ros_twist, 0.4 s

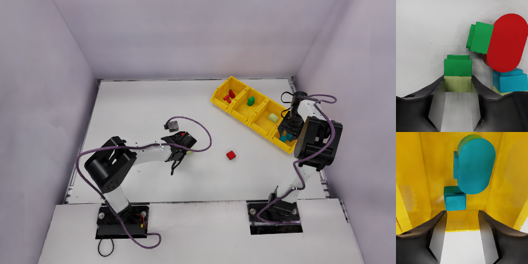R 333 -425 54, 11 -21 -97, -63 -77 9, 42. L 286 106 24, 65 18 -74, 26 -96 -1, 31. Camera -171 6 947, 51 -1 -86, -2 -100 0

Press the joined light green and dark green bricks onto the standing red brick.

right_twist: {linear: {x: -0.019, y: 0.012, z: 0.040}, angular: {x: 0.06, y: 0.06, z: 0.05}}
right_gripper: {position: 0.042}
left_twist: {linear: {x: -0.007, y: -0.009, z: 0.040}, angular: {x: -0.03, y: 0.05, z: -0.10}}
left_gripper: {position: 0.000}
